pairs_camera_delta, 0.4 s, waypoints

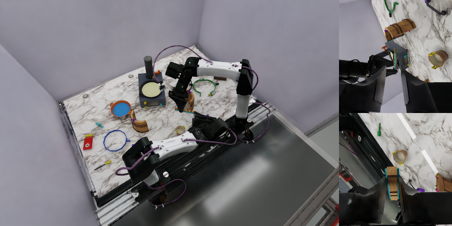R 54 -27 922, -34 82 46, 9 -46 88, 27. L 137 20 873, 11 -47 88, -12 87 48, 33. Camera 940, 0 -53 -85

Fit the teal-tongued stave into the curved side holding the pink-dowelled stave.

R: position x=+0 y=+0 z=+0 rotation rx=-0.1 ry=+0.0 rz=+0.0 grip=-13 | L: position x=+1 y=+4 z=+7 rotation rx=-0.9 ry=-1.5 rz=+1.6 grip=+1
